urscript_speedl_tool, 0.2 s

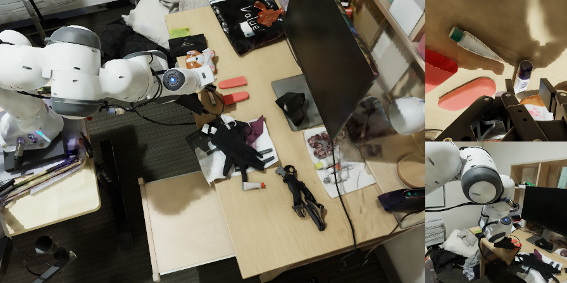R -38 1165 858, 28 80 53, -88 -1 47, 35. Camera 1202, -1 89 45, 100 1 0

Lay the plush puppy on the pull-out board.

speedl(in_tool([-0.088, 0.027, -0.079, 0.17, 0.57, 0.33]), a=5)
rq_move(151)
